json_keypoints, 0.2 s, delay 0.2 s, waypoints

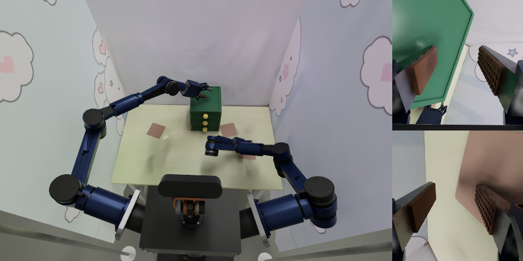R 465 -325 34, 18 -75 -64, -13 62 -77, 45. L 686 -48 282, 38 -66 -64, 32 -56 77, 46. Camera -187 -29 1282, 52 3 -85, 4 -100 -1
{"right": {"points": [443.7, -235.1, 109.9, 469.0, -345.5, 58.6, 460.4, -305.0, 8.5]}, "left": {"points": [640.6, 32.1, 359.0, 696.9, -65.9, 306.9, 676.0, -29.3, 256.7]}}

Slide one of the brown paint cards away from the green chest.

{"right": {"points": [427.7, -231.1, 109.9, 448.0, -342.8, 58.9, 441.2, -301.4, 8.1]}, "left": {"points": [639.4, 30.0, 358.1, 695.1, -68.1, 305.9, 674.6, -31.7, 256.1]}}
